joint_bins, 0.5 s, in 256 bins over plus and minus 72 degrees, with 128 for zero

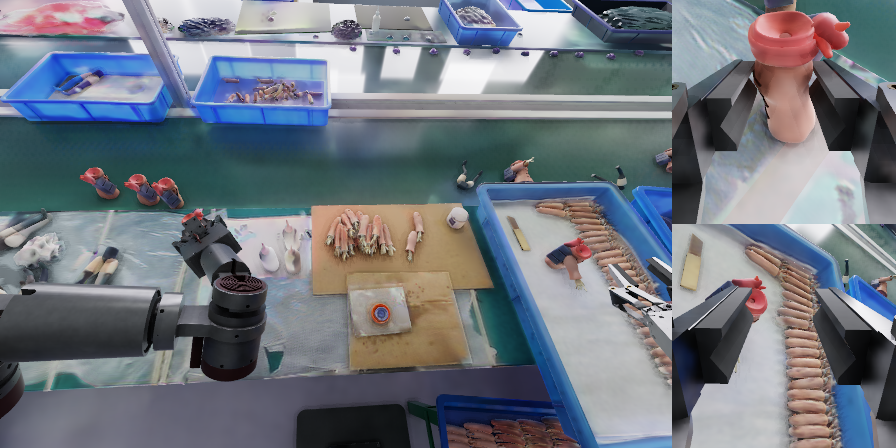R joints -4 97 -28 -124 67 129 138, 353 -403 167, 77 -40 -49, -5 -81 58, 35. L joints 32 73 4 -83 -19 104 -130, 533 387 30, 62 51 -60, 64 -77 1, 31. Camera 205 115 563, 53 -6 -85, -5 -100 4

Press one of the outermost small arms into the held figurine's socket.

128 128 128 128 128 128 128 112 126 129 125 120 126 138 129 0
